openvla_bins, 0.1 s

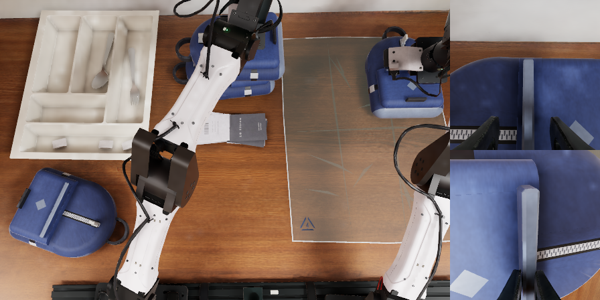R 460 -199 907, 2 0 100, -1 -100 0, 10. L 33 -277 846, 0 -43 90, 100 -2 -1, 37. Camera 896, -2 -32 -95

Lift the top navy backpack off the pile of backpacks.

128 128 128 128 128 128 15 128 129 130 128 128 128 101
